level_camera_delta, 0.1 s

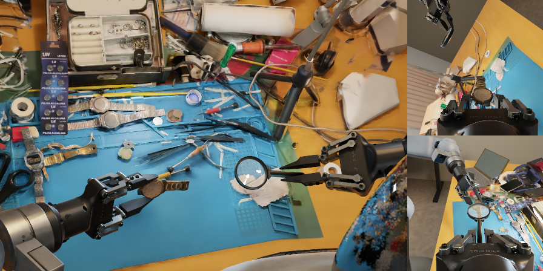R 274 706 323, -85 52 -1, -7 -9 99, 15. L 77 789 317, 78 35 51, -4 85 -53, 41. Camera 947, 18 87 46, 98 -20 0

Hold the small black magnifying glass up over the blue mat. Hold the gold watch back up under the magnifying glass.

R477454513505496500485 L502475506524498503459
